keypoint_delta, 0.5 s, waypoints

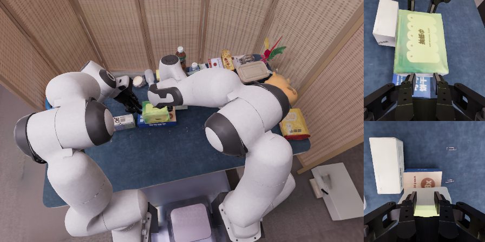R -83 958 580, -7 100 -4, 9 -3 -100, 30. L -236 956 563, 55 82 -15, 7 -22 -97, 30. Camera 1101, -2 89 46, 100 2 0

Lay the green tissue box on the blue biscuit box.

R492518495499499504498502513 L504523505501500499499502508
